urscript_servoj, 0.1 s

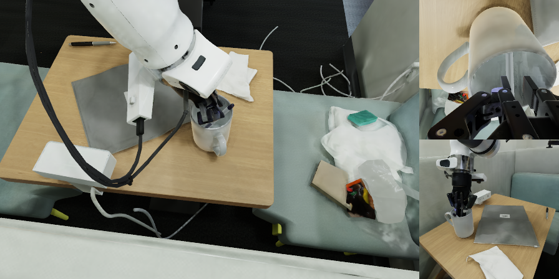R joints -6 50 26 -93 3 140 -86, 631 262 113, -11 36 -92, -99 -9 8, 22. Camera 929 244 552, -46 0 -89, 0 100 0
servoj([-0.1041, 0.8675, 0.4577, -1.6214, 0.0505, 2.4374, -1.5084])
rq_move(190)

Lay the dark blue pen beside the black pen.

servoj([-0.0988, 0.8889, 0.4587, -1.6194, 0.0465, 2.4879, -1.5205])
